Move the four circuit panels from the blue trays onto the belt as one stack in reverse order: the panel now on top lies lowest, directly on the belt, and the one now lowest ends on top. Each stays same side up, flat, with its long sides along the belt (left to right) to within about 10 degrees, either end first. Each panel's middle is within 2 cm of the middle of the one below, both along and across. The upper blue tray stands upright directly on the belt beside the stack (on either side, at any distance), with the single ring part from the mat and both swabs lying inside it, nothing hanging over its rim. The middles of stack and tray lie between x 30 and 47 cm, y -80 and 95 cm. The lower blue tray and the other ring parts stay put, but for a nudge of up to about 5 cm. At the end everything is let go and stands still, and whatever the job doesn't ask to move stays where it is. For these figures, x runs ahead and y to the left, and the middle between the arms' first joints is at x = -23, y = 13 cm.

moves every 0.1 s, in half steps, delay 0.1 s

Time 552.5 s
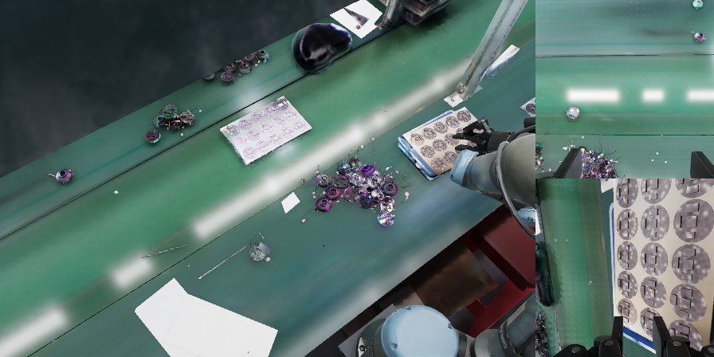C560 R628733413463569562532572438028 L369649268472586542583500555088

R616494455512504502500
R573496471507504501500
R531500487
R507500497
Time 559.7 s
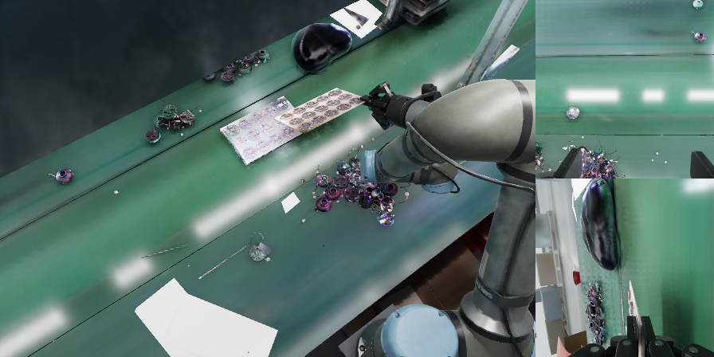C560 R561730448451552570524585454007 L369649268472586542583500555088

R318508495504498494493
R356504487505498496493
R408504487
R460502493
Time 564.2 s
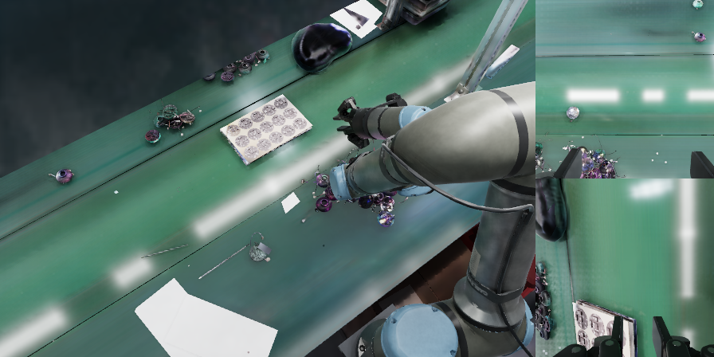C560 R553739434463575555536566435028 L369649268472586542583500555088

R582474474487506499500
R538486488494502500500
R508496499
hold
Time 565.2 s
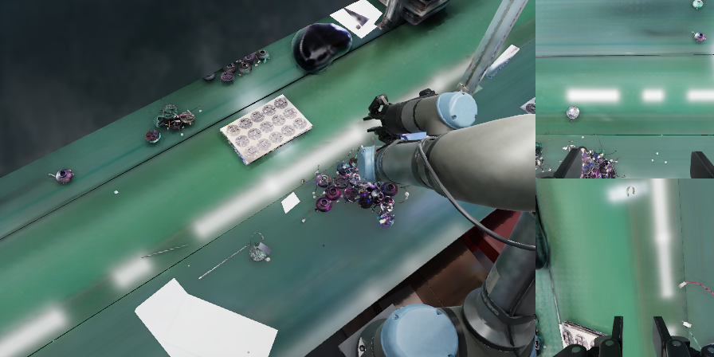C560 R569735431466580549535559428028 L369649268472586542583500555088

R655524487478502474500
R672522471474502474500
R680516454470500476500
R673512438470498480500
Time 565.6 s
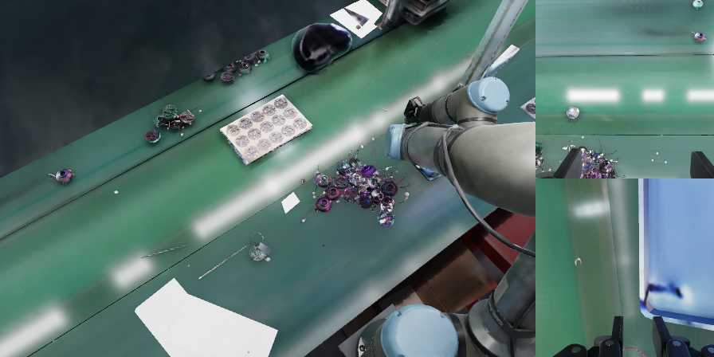C560 R599741427481591536543541419028 L369649268472586542583500555088

R659504429471496484500
R632500427476496489500
R602496437479496491500
R563494458487498495500
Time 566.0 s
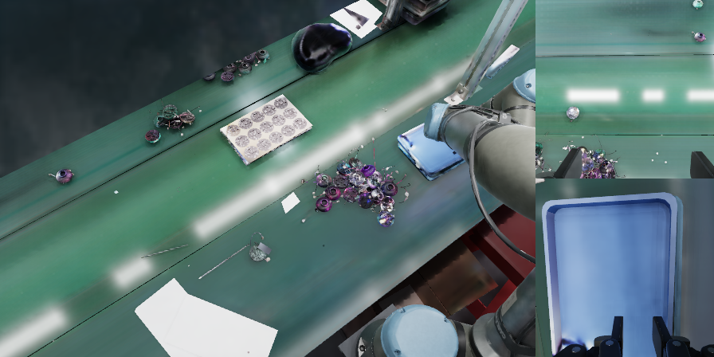C560 R627742415490598519548522415028 L369649268472586542583500555088

R527496482493498499500
R507498495
hold
hold
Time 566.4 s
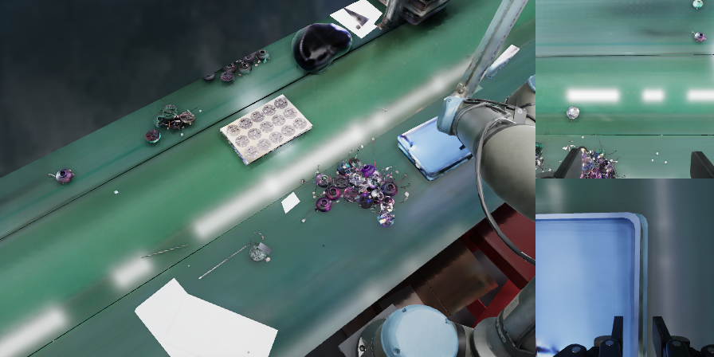C560 R633741411491599515549517414028 L369649268472586542583500555088

hold
R498514501494500496500
R497524503489502494500
R495524504489502494500
R497524503489500494500
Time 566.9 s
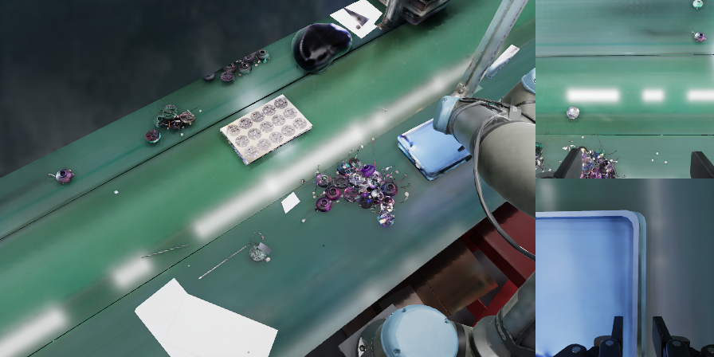C560 R632744411493599510549512414028 L369649268472586542583500555088

R495526504489500494500
R495522504491500493500
R497520503494502496500
R498520501
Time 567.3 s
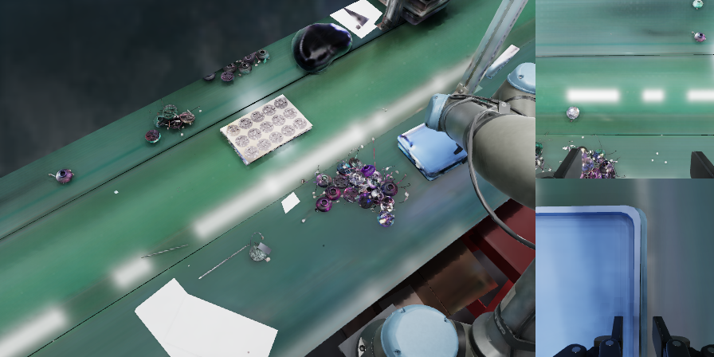C560 R632747412497600505549506413028 L369649268472586542583500555088

R500520500497500499500
R498516501
R500518500
R500516500
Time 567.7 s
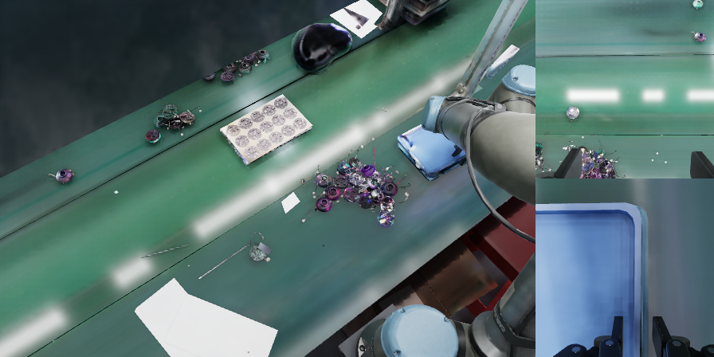C560 R632751412498600503549504413028 L369649268472586542583500555088

R500510500500500500472
R499504498500500500472
R499502498499500498473
R499500498497500499489
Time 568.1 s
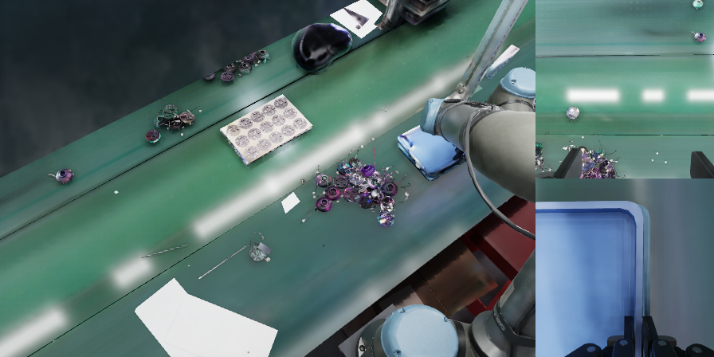C560 R631752412498600503549504413008 L369649268472586542583500555088

R499500498500500500494
R499500498500500500494
R500500500500500500494
hold
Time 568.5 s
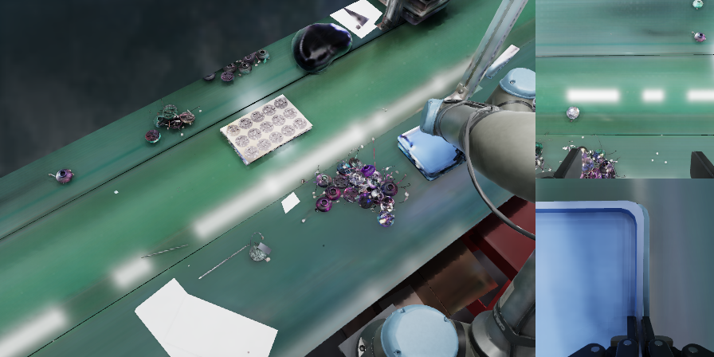C560 R631752412498600503549504413006 L369649268472586542583500555088

hold
hold
hold
R500488500
R500476500
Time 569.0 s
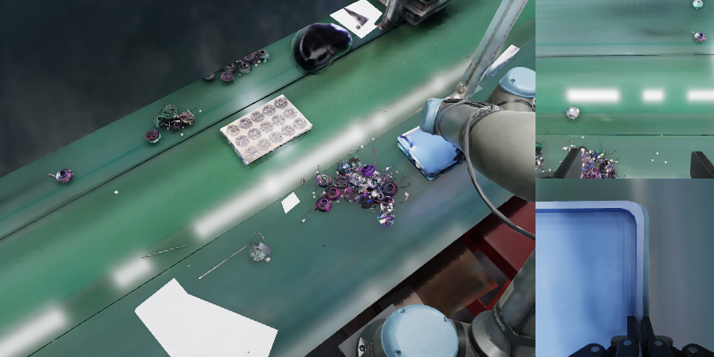C560 R631752412498600502549503413006 L369649268472586542583500555088

R501474502
R501472502
R501470502
R501470502
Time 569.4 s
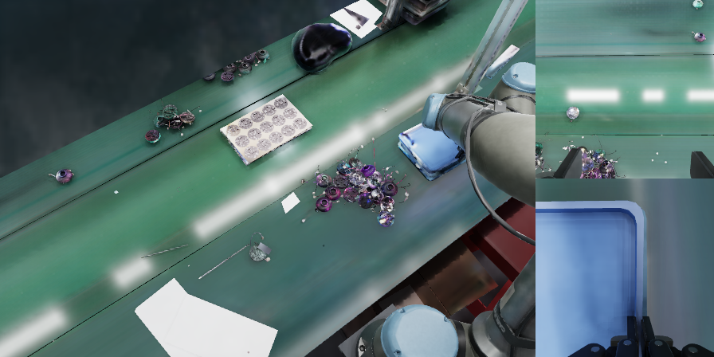C560 R631748411498600502549503413006 L369649268472586542583500555088

R502482504
R501494502
R501496502
hold
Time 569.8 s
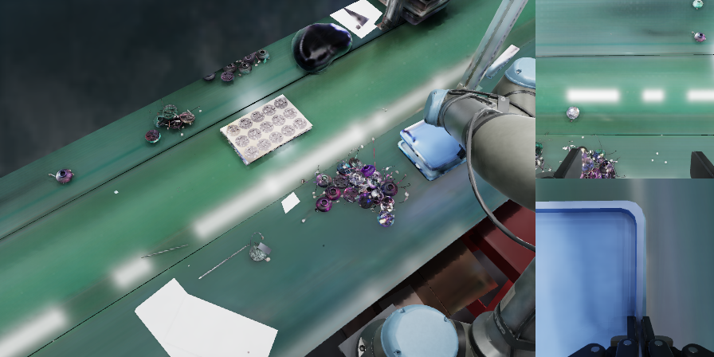C560 R631746412498600502549503413006 L369649268472586542583500555088

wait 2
R482488503
R432462505504496498494
R366432502506492500494
R314408492510488498494
R289402474511486500494
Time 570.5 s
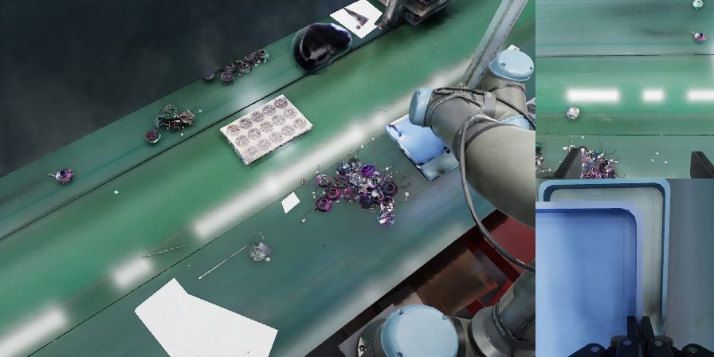C560 R616737412499600505551505414006 L369649268472586542583500555088

R291408452512486502494
R318422438510488502494
R359444438508490503494
R411466455505494502494
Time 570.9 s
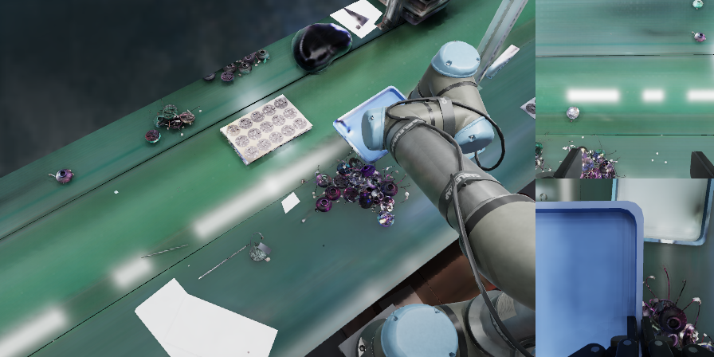C560 R580721404497599512558511420006 L369649268472586542583500555088

R463488479
R491498493
hold
hold
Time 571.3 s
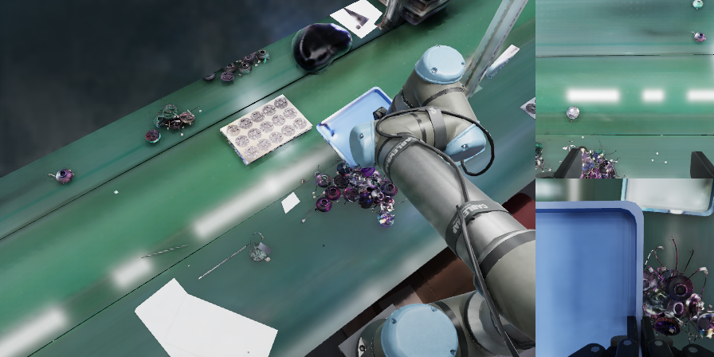C560 R572718400496599514560513421006 L369649268472586542583500555088

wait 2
R486504504
R447512518498500501494
R390526533496500502494
R331538541494502502494
R281550532492502501494
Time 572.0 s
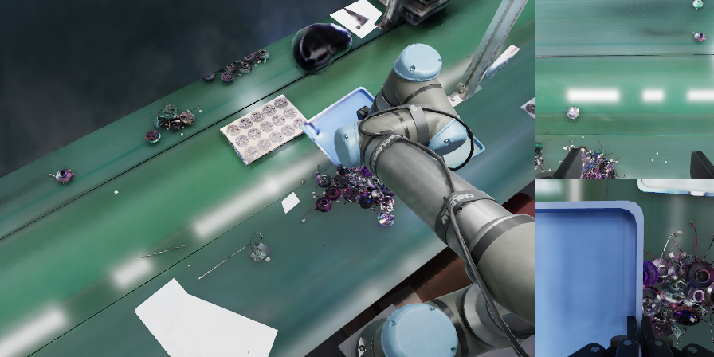C560 R559721403496599512560512421006 L369649268472586542583500555088

R243562513492502501494
R221574483491502499494
R215582451493504499494
R225584421492504497494
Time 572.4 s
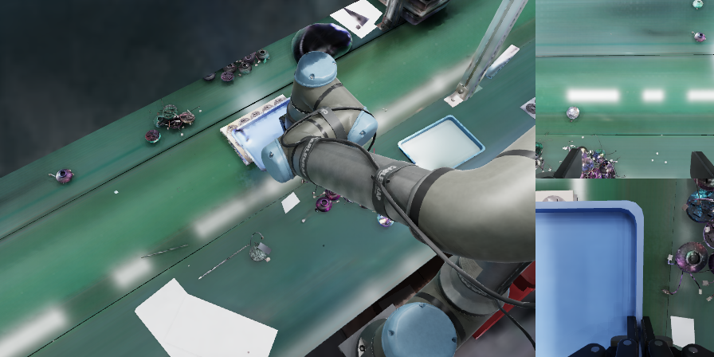C560 R512733404495600507558508419006 L369649268472586542583500555088

R254582400495502498494
R294574394495502498494
R347560406
R406538438
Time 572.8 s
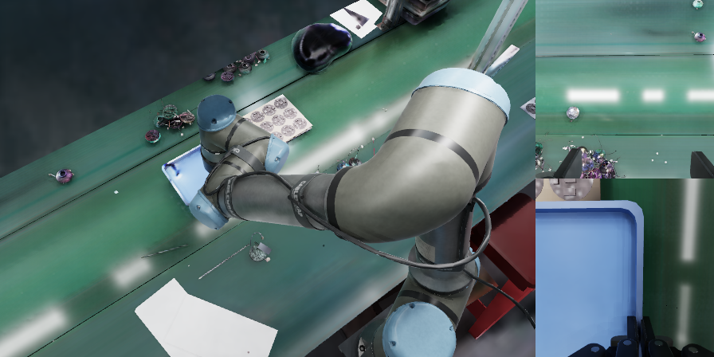C560 R469748386497600503557504418006 L369649268472586542583500555088

R460518471
R489504494
hold
hold
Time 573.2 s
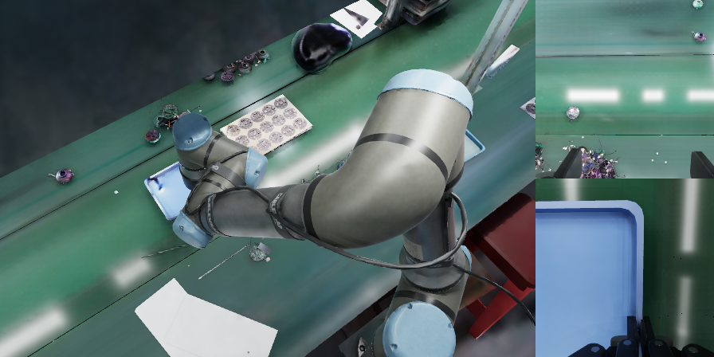C560 R461751380497600503557504418006 L369649268472586542583500555088

hold
R498508501
R498516501
R498522501
R502524499
R502516499499500498534
R502508499499500498534
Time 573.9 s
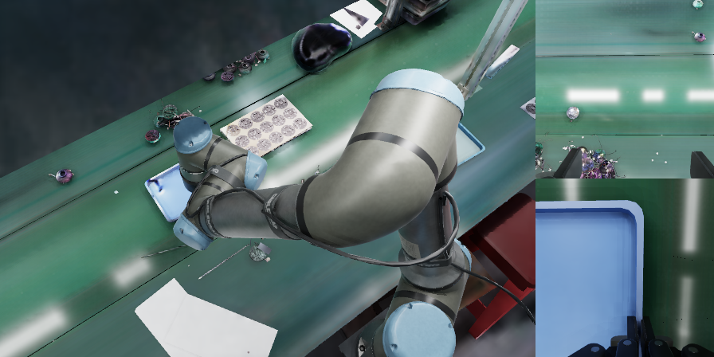C560 R461754381497600503557504418006 L369649268472586542583500555088

R502500499499500498533
R500500500500500500522
R500500500500500500509
hold
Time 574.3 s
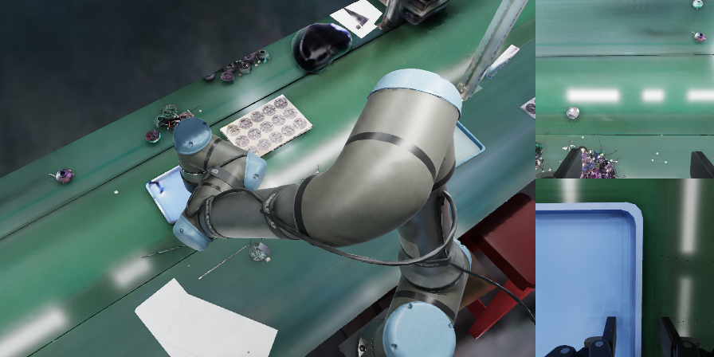C560 R461755381498600503557503418040 L369649268472586542583500555088

hold
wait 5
R500488500
R498476501
R496466502
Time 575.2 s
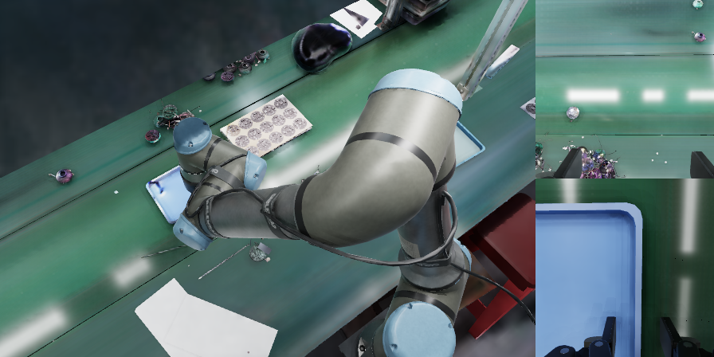C560 R461754380498600502557503418040 L369649268472586542583500555088

R497472503
R495474509
R491474515
R486472519
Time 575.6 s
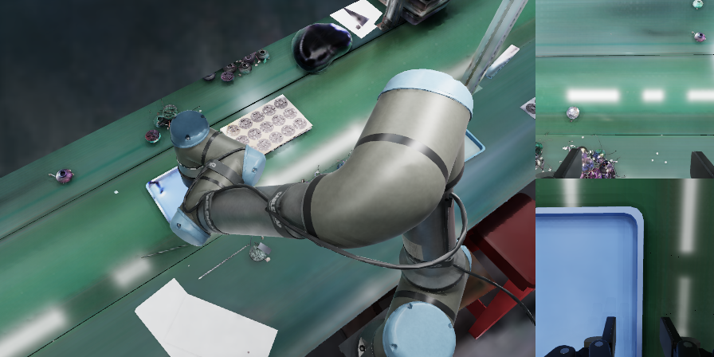C560 R460749381498600502557503418040 L369649268472586542583500555088

R489478515
R495488509
R499496503
hold
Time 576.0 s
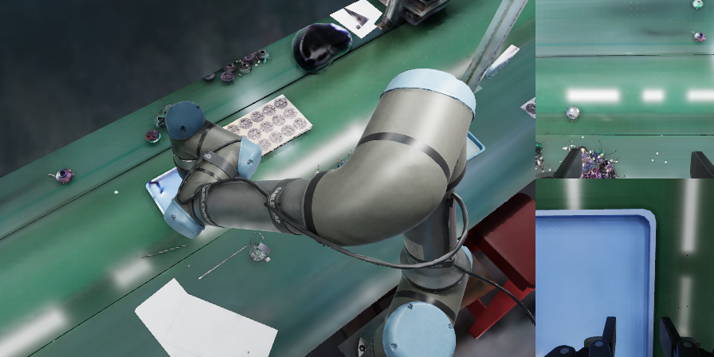C560 R459746383498600503557503418040 L369649268472586542583500555088

hold
R493498494500502500500
R475498476500508500500
R450500447497516499500
R427502420497522499500
R417506402497524499500
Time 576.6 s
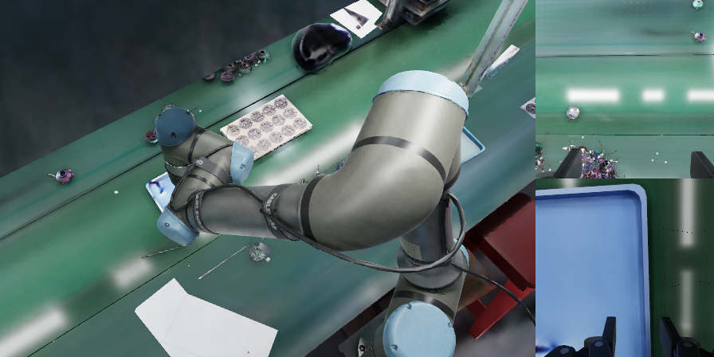C560 R453746377498600502551503414040 L369649268472586542583500555088

R415506391497526499500
R422508387497528499500
R433506394497526497500
R448506413497520499500
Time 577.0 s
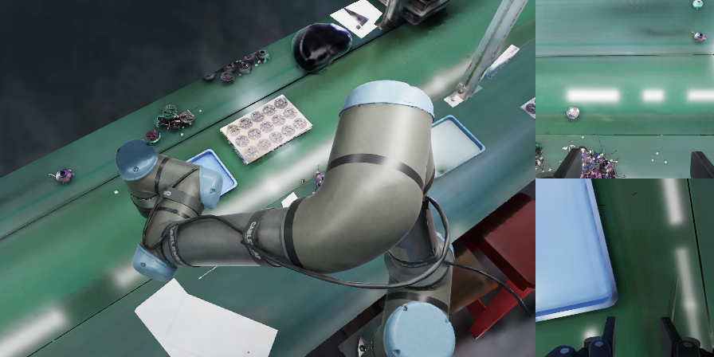C560 R438747358499600501536501407040 L369649268472586542583500555088

R468504444499512498500
R486504473
R497502493
hold
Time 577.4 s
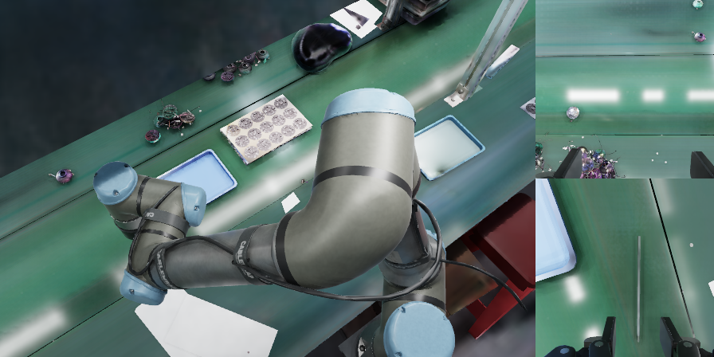C560 R432747348500600500529500404040 L369649268472586542583500555088

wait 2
R509522501
R528558504
R538574503
R528548504
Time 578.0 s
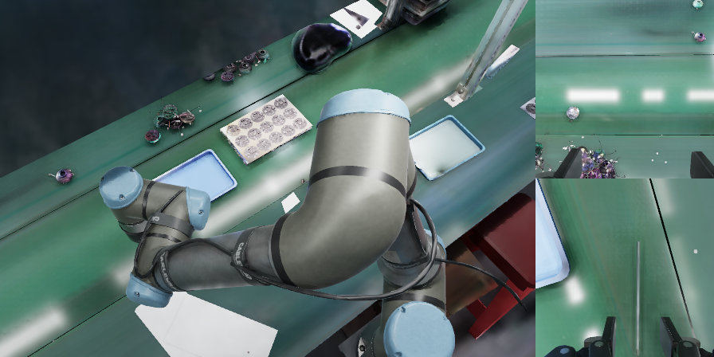C560 R434751348500600500529500404040 L369649268472586542583500555088

R510514502
hold
hold
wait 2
R500500500500500500460
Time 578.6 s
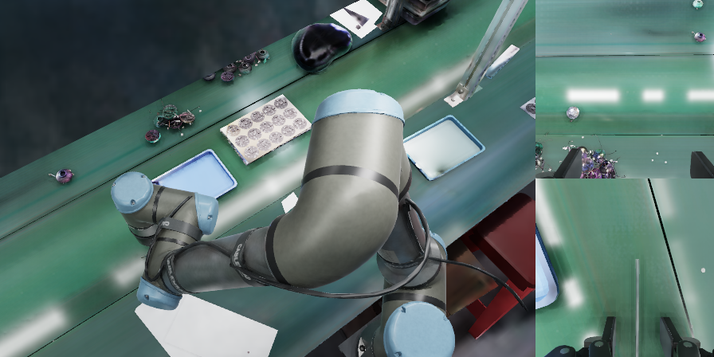C560 R437757349500600500529500404040 L369649268472586542583500555088

R500500500500500500460
R500500500500500500461
R500500500500500500477
R500500500500500500493
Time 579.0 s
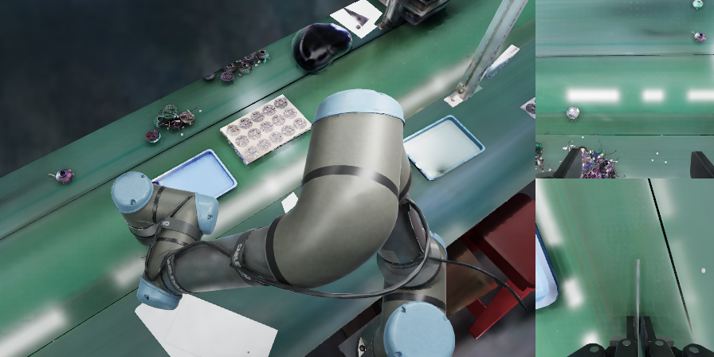C560 R437757349500600500529500404007 L369649268472586542583500555088

hold
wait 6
R500488500
R499476503
R497466503
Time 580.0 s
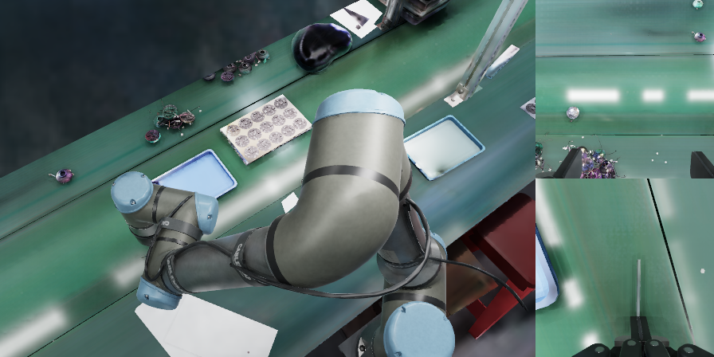C560 R437756349500600500529500404001 L369649268472586542583500555088

R497474503
R497476508
R497476512
R494470516
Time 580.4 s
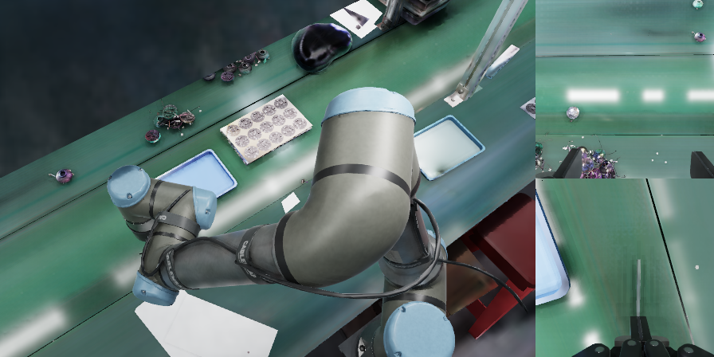C560 R437752350500600500529500404001 L369649268472586542583500555088

R496476510
R498486505
R500496500
R498498501
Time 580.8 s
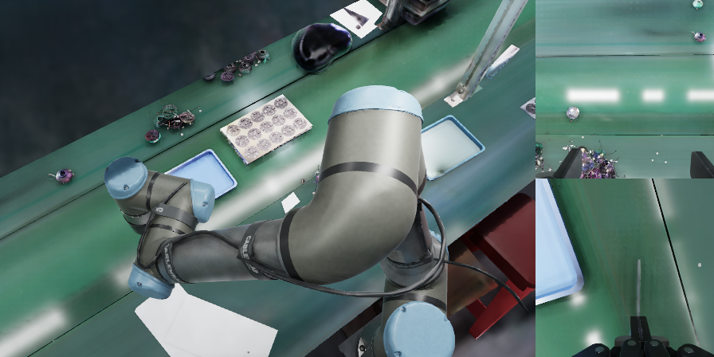C560 R437748352500600500529500404001 L369649268472586542583500555088

hold
R502498510500498500499
R516500537500490500499
R532500576500482500499
R549502605498474501499
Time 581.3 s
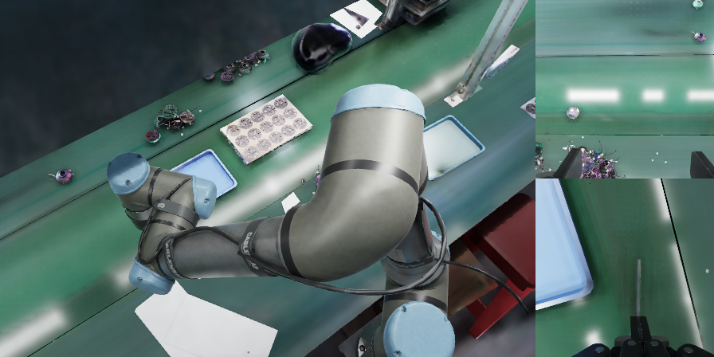C560 R438748356500600500533500405001 L369649268472586542583500555088

R560504622498472501499
R567506623500470500499
R568504615500472500499
R560504590499476498499
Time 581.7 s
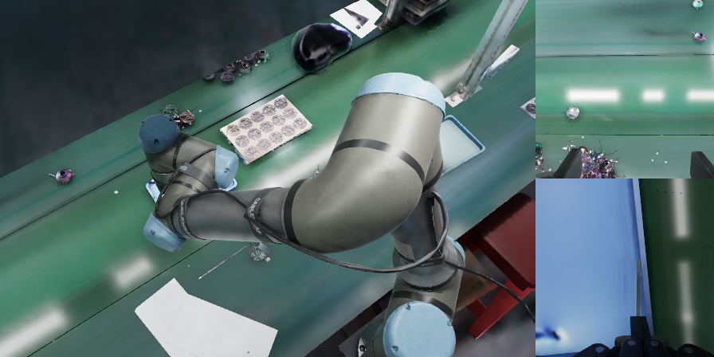C560 R449748378499600500549500413001 L369649268472586542583500555088

R542504558499484498499
R519504525500494500499
R505502507
hold
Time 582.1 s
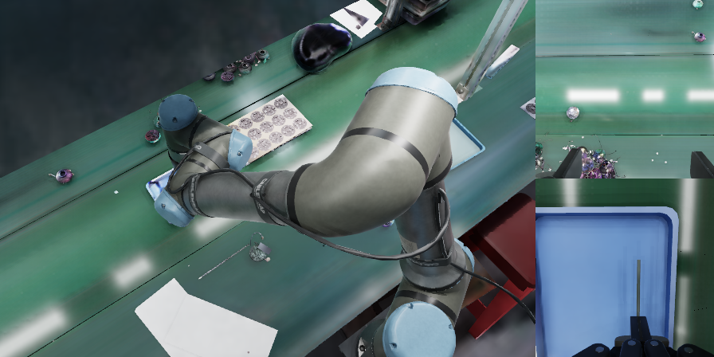C560 R456748387500600500557500418001 L369649268472586542583500555088

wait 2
R500510500
R500520500
R500526500
R502526499
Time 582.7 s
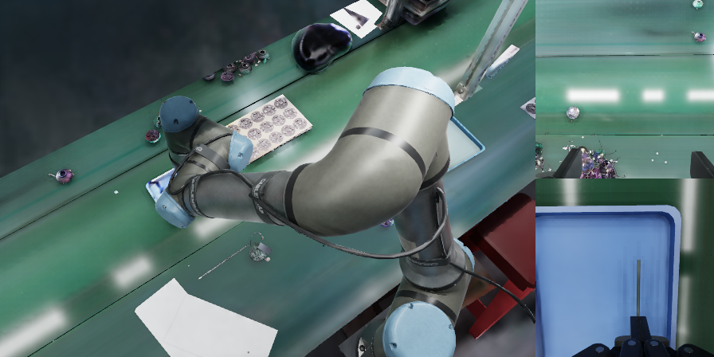C560 R456750388499600500556500417001 L369649268472586542583500555088

R502526499
R502526499
R500518500
R500508500499500498514
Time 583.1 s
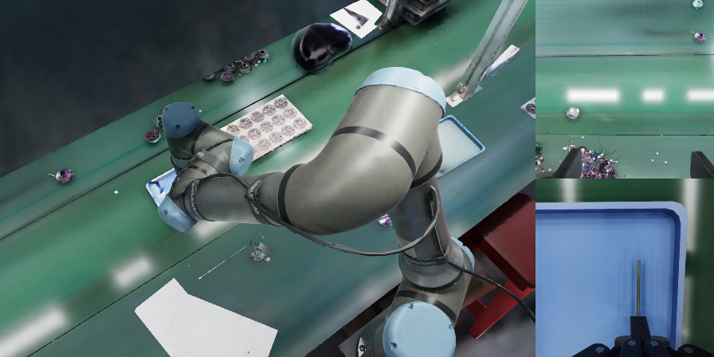C560 R456754387499600500556500417001 L369649268472586542583500555088

R500502500499500498513
R500500500500500500512
hold
hold
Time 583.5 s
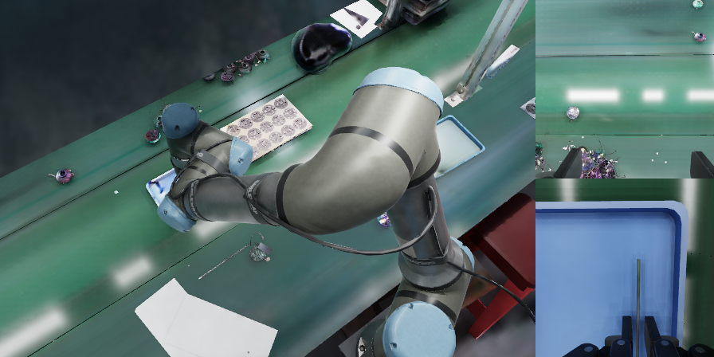C560 R456755387500600500556500417014 L369649268472586542583500555088

hold
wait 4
R500488500
R500476500
R500466500
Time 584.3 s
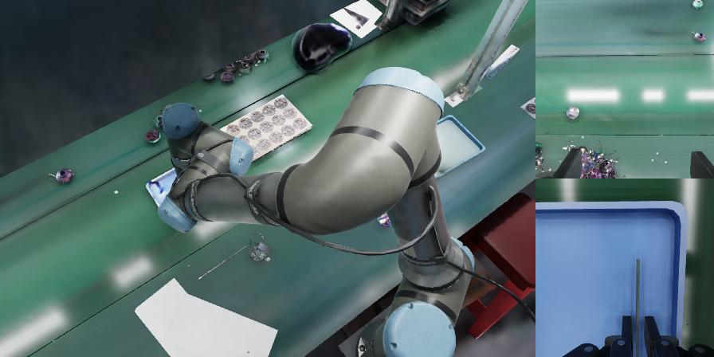C560 R456754387500600500556500417014 L369649268472586542583500555088

R498470501
R498470501500500500526
R498470501500500500526
R500474500500500500525
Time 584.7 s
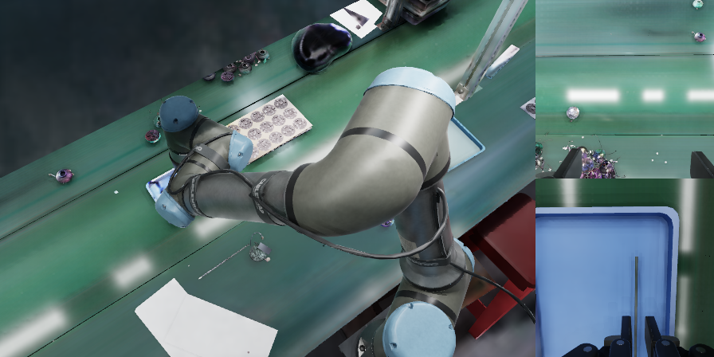C560 R456749387500600500556500417021 L369649268472586542583500555088

R500486500500500500512
R500496500
hold
hold
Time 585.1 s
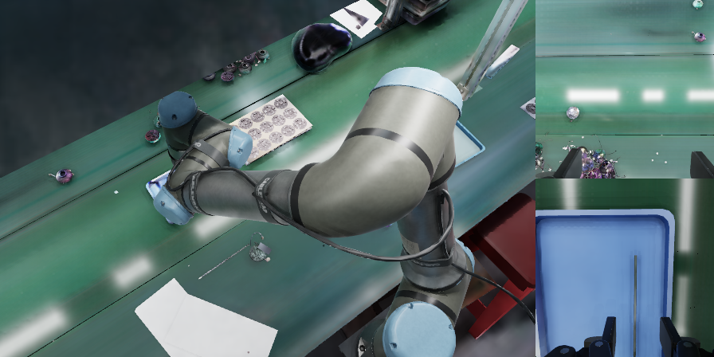C560 R456746387500600499556500417040 L369649268472586542583500555088

R498498475
R502496412500498500500
R514496333
R537498285500496500500
R559504284500496500500
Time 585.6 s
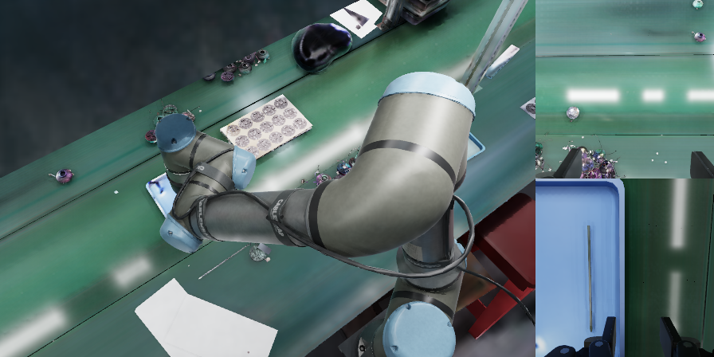C560 R458746368500600499557499418040 L369649268472586542583500555088

R569510319500494500500
R555510383
R528506449
R508502488
